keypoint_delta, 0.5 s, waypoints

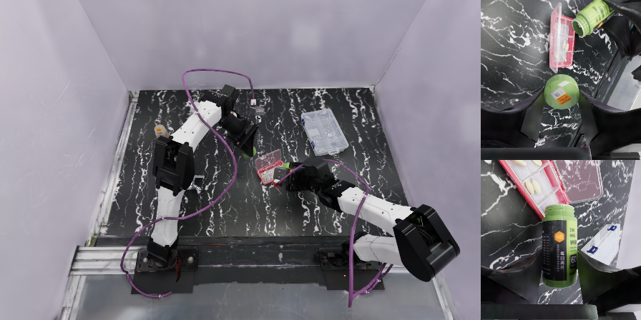R 202 883 457, -38 66 64, 12 -66 74, 49. L 16 827 517, 66 73 -15, 44 -55 -71, 48. Camera 952, -1 87 50, 100 2 0

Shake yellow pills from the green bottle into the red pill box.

R488506484493467528507539464 L501499499479524533518476470
